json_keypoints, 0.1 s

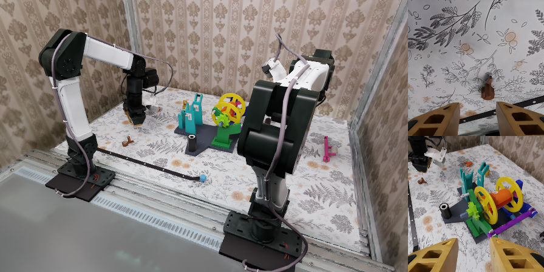R 266 -204 274, 42 79 -45, 89 -46 1, 28. L 248 272 82, -10 14 -98, -52 -85 -7, 33. Camera -405 -304 598, 76 31 -58, 38 -92 0
{"right": {"points": [215.9, -299.4, 327.4, 244.7, -193.3, 273.6, 286.8, -215.3, 274.0]}, "left": {"points": [260.0, 255.0, 200.2, 234.3, 249.9, 80.1, 262.1, 294.8, 84.0]}}

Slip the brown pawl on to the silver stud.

{"right": {"points": [216.0, -299.4, 327.6, 244.2, -193.1, 273.8, 287.1, -215.3, 274.1]}, "left": {"points": [252.7, 258.6, 192.3, 211.9, 252.2, 76.6, 240.4, 296.9, 76.2]}}
